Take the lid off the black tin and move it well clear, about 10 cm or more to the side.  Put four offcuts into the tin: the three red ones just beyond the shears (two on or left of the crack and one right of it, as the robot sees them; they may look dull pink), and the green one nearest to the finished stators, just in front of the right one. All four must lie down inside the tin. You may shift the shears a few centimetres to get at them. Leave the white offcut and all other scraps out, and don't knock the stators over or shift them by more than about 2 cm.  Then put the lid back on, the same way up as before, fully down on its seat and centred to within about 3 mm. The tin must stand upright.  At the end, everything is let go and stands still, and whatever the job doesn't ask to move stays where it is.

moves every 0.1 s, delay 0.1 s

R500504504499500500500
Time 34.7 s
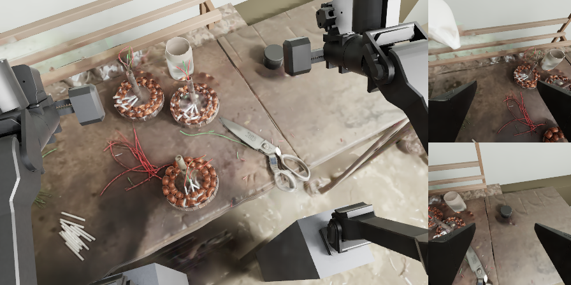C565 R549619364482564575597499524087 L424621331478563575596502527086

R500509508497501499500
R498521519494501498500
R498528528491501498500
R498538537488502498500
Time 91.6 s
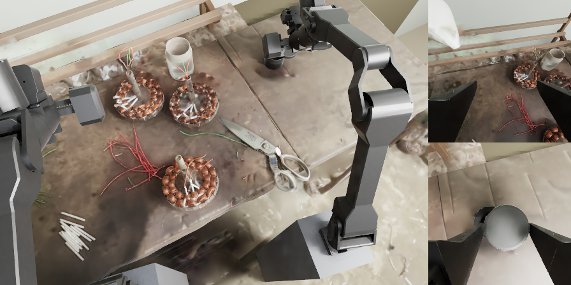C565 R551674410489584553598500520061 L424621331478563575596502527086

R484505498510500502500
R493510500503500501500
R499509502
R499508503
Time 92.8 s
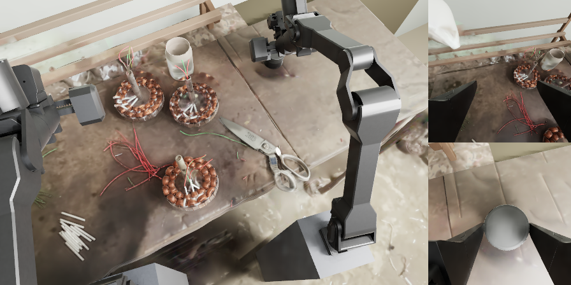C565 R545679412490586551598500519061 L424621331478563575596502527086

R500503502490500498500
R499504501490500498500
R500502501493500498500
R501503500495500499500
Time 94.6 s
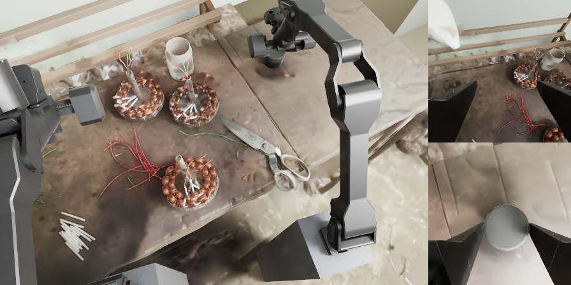C565 R544681413493593536598500519061 L424621331478563575596502527086

R499500500500500500522
R499500500499500500513
R499496501
R501492499
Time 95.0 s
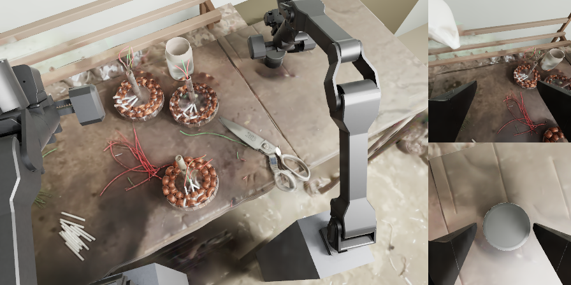C565 R545682413493593535598500519082 L424621331478563575596502527086

R501490497
R501480492
R502472488
R502467486
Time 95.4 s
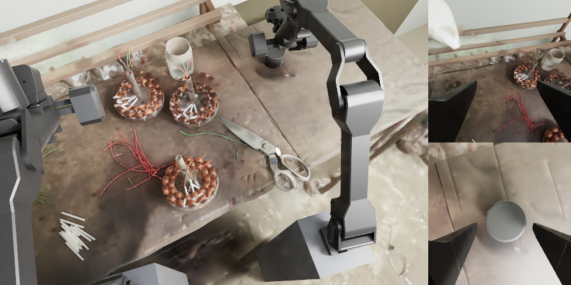C565 R545676411493593535598500519081 L424621331478563575596502527086

R502467487
R502476491
R501483494
R501493497
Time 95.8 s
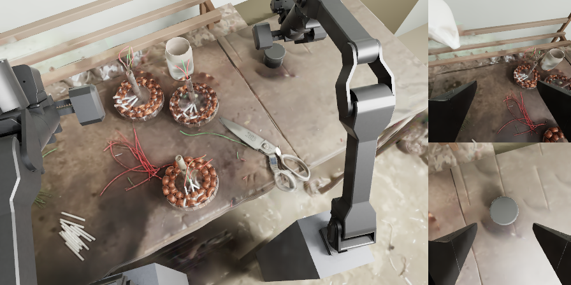C565 R546666406493593535598500519081 L424621331478563575596502527086

R500496499
hold
hold
hold
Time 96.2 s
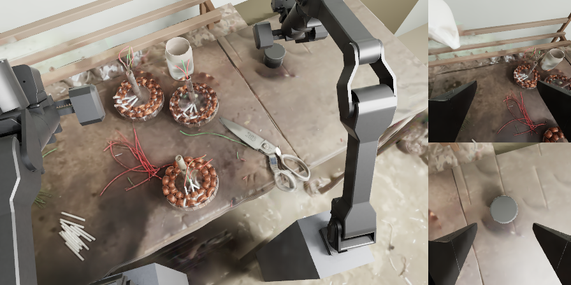C565 R546664406493593535598500519081 L424621331478563575596502527086

hold
hold
hold
hold
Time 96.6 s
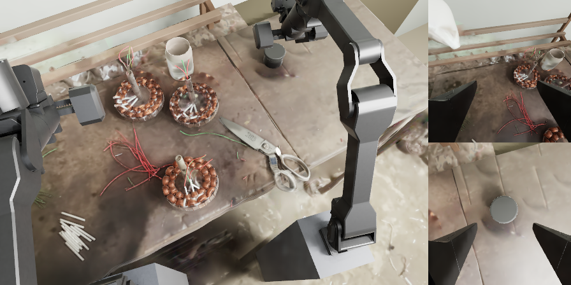C565 R546664406493593535598500519081 L424621331478563575596502527086

hold
hold
hold
hold
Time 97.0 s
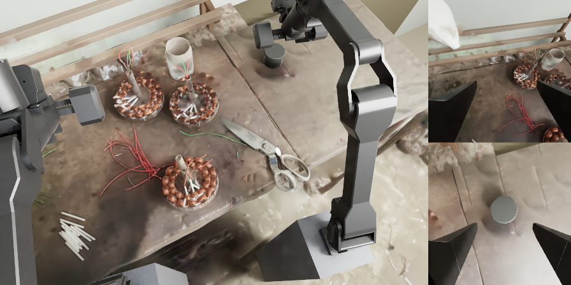C565 R546664406493593535598500519081 L424621331478563575596502527086

hold
hold
hold
hold
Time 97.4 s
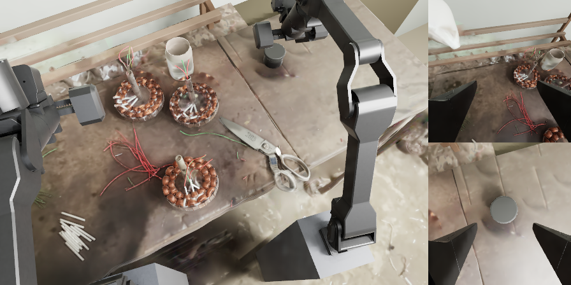C565 R546664406493593535598500519081 L424621331478563575596502527086

done
